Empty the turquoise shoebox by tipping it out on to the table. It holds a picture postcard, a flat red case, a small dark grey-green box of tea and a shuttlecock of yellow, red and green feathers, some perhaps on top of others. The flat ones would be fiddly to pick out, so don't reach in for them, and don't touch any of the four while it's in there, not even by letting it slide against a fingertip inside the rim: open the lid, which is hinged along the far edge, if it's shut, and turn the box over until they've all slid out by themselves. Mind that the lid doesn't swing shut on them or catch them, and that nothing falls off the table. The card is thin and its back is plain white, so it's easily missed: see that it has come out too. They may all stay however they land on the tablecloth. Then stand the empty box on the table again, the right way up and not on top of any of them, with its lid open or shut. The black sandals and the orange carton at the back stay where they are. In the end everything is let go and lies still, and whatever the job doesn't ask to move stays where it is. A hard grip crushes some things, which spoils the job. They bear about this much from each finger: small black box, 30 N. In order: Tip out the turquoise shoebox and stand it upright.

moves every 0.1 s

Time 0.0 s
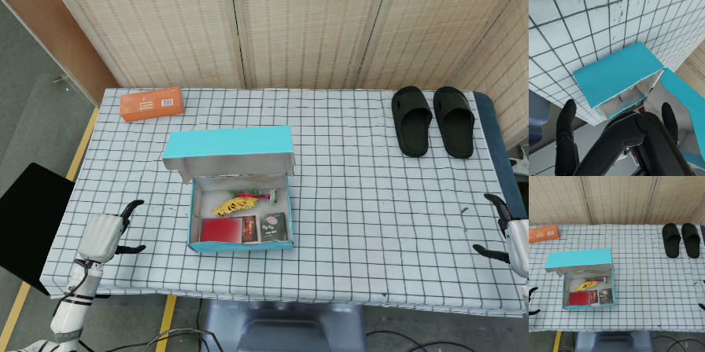C566 R609661293450566557501435576105e621603220 L412681296572562532502452588102e384610223

L503499502501502503460
L505497503502505506460
L510495505504508510472
L512495507505510514492
L514495507505511514500
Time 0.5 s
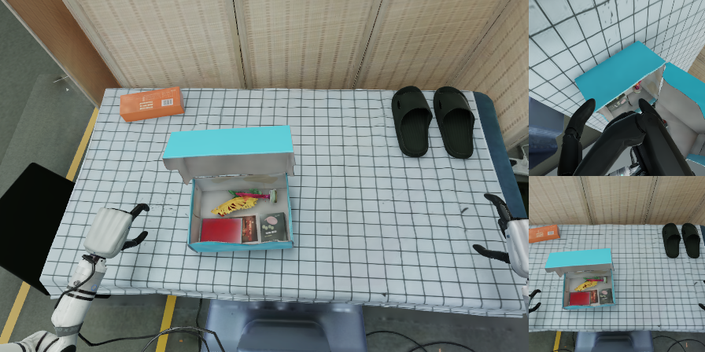C566 R609661293450566557501435576105e621603220 L416679298564571528521449583053e384608226

L513495507505511514500
L513496506505512514500
L513497506505512514500
L512498505505511515500
L512499505505511515500
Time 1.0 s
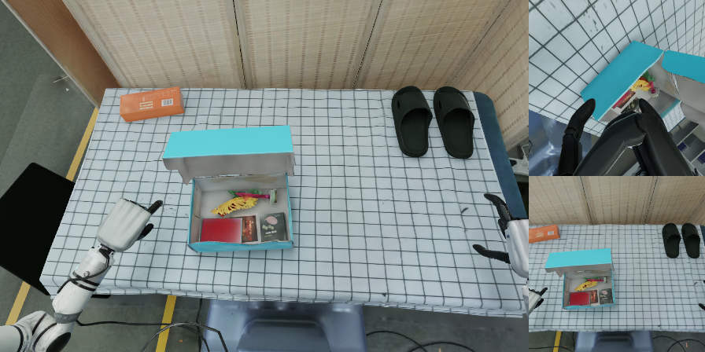C566 R609661293450566557501435576105e621603220 L423677302547585524553451570053e385604232

L513499505505511514500
L513499505505511514500
L512500505505511515500
L512500504505512515500
L511500504505512514500
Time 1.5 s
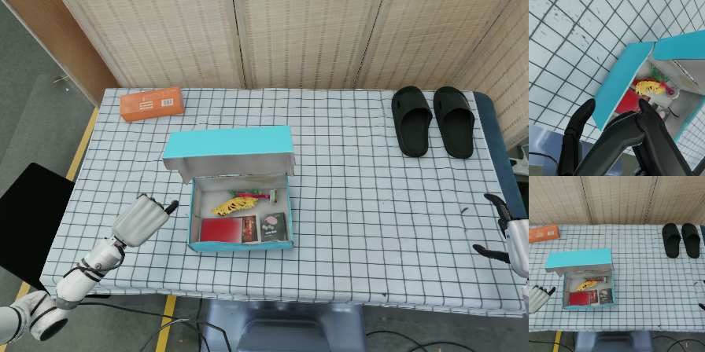C566 R609661293450566557501435576105e621603220 L428677304530592525574461554053e386600238

L510501504505511514500
L509502505505511515500
L510501505505511515500
L510501505505511514500
L509502504505511514500
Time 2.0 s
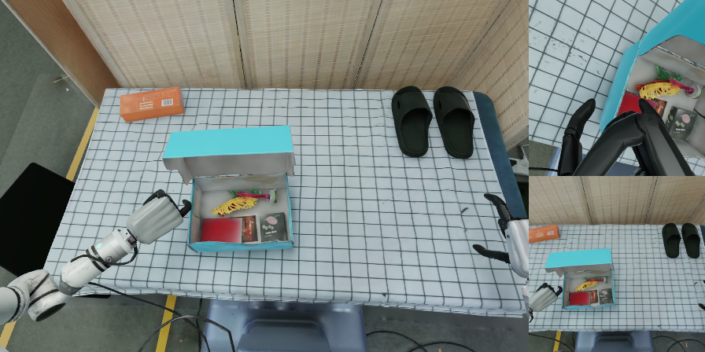C566 R609661293450566557501435576105e621603220 L433677307510595531591479535053e388595244

L508502505505511515500
L508502505505511515500
L507502506505511515500
L506502506505511515500
L506502512505510513500
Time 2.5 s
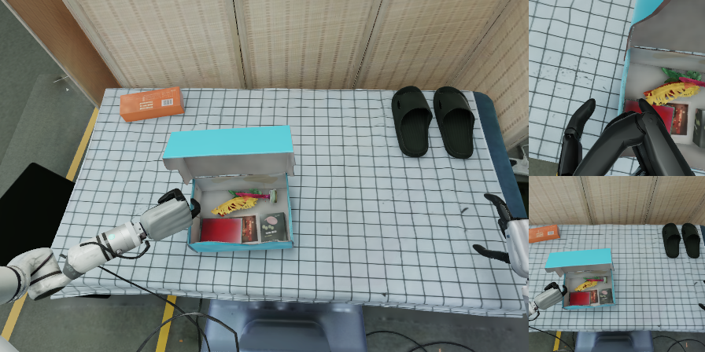C566 R609661293450566557501435576105e621603220 L437678311492592539599502515053e392590249

L507503517504509511500
L503503527502505506500
L501502532
L499500536
L500500536
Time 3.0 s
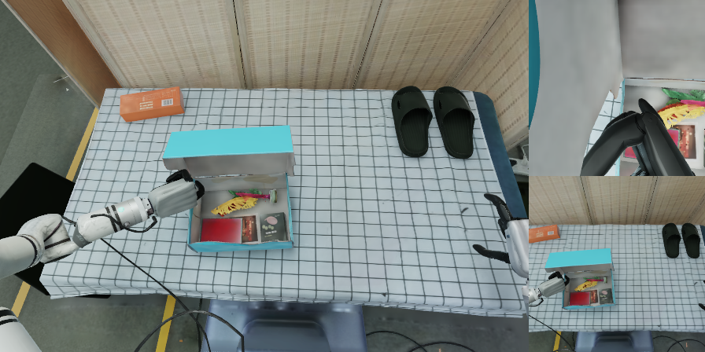C566 R609661293450566557501435576105e621603220 L437679326488590541599508510053e397591256

L500500531
L499501526
L501502502
L502502481
L503506469
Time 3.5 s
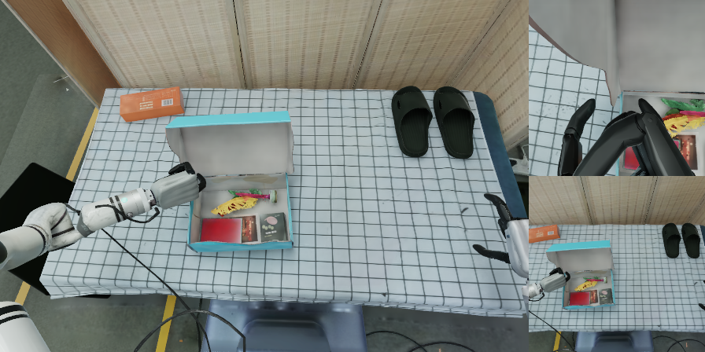C566 R609661293450566557501435576105e621603220 L438679328488590543599509509053e399593258

L502507472
L502508475
L501505483
L501508489
L501510494
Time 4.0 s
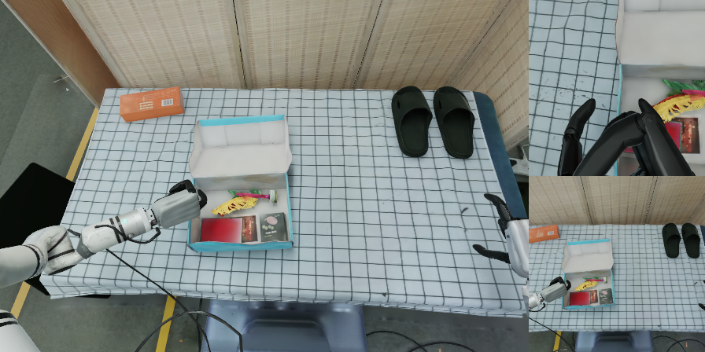C566 R609661293450566557501435576105e621603220 L439683318488590542599509509053e395593254

L501511494
L501509496
L501508497
L501507497
L501507497
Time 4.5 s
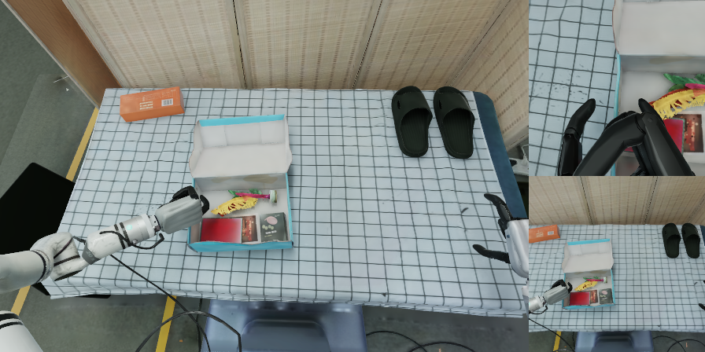C566 R609661293450566557501435576105e621603220 L439687316488590542599509509053e395597254

L501507497
L500504498
hold
hold
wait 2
L498512501
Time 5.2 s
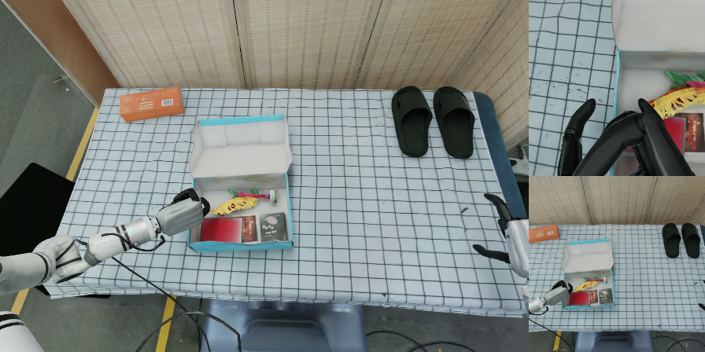C566 R609661293450566557501435576105e621603220 L439689316488590542599509509053e395599254

L497523501
L499526499
L501524498
L501518498
L501513498
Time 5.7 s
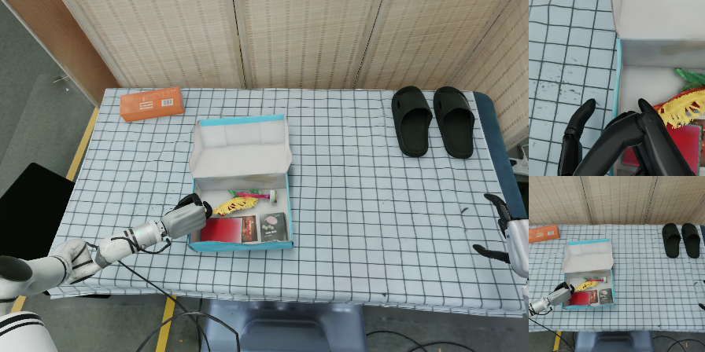C566 R609661293450566557501435576105e621603220 L439699316488590542599509510053e397609254

L501506499500500500460
L501502498500500500460
L500500499500500500479
L500500500500500500494
hold
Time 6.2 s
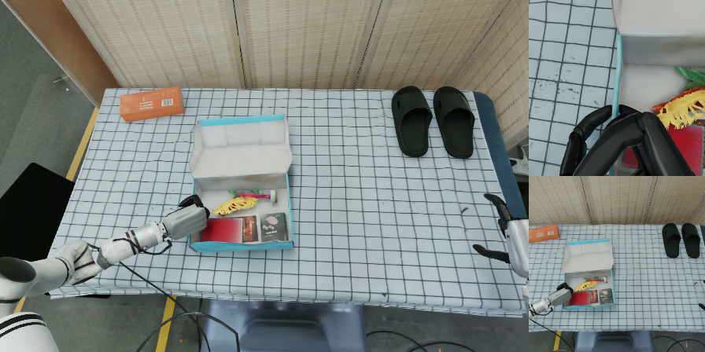C566 R609661293450566557501435576105e621603220 L439700316488590542599509510003e397608254

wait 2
L500491500500500504500
L500483500499500507500
L499469503499500513500
L499459505499500517500
L498454506499499519500
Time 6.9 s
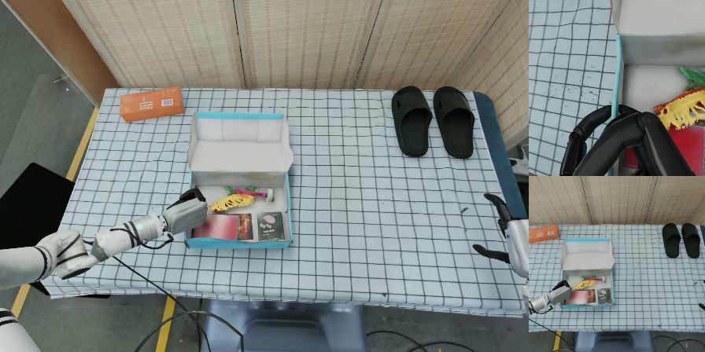C566 R609661293450566557501435576105e621603220 L438687317469586541595529509003e397589255

L498455507499499519500
L499458508498499518500
L500458510499499518500
L500460511500499519500
L500461511499499519500
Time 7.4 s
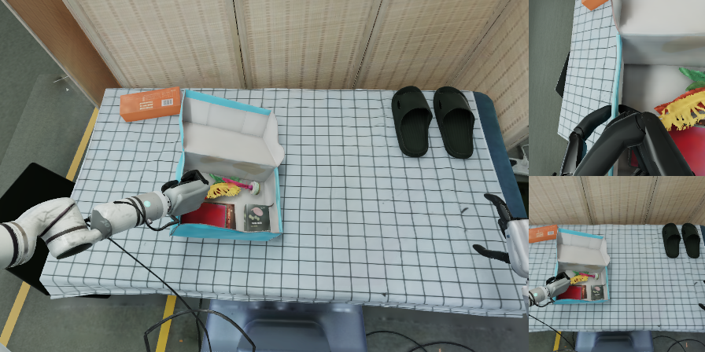C566 R609661293450566557501435576105e621603220 L437667321441572537580560510003e405563253

L500464511499499519500
L500465512500500519500
L500469510499499519500
L500471510498499519500
L501475509498498518500
